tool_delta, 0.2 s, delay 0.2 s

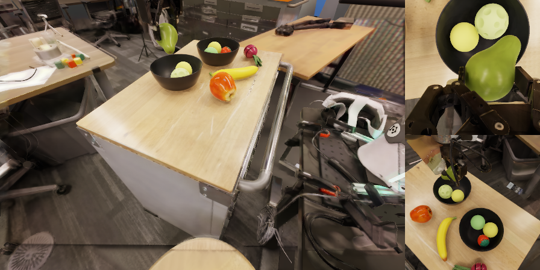R -109 157 541, -2 100 0, -57 -1 -82, 67. Camera 305, -1 74 67, 100 2 0

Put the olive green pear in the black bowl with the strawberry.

R500498499501502498460
